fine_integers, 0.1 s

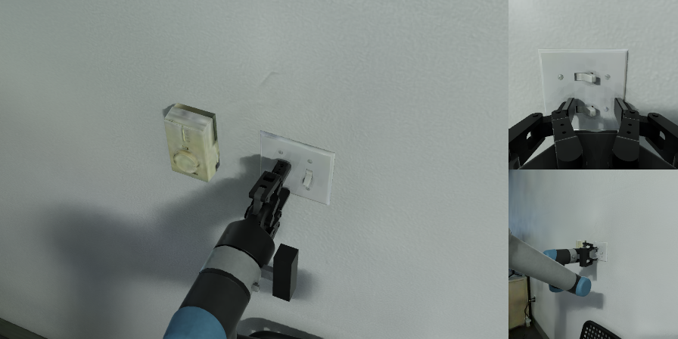R 776 236 469, 100 0 0, 0 0 -100, 50. Camera 154 -1 1230, 61 28 -74, 41 -91 0
77570,23639,46927,-12126,12042,-12079,4983

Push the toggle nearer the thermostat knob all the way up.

77562,24746,49108,-12107,12014,-12086,4969
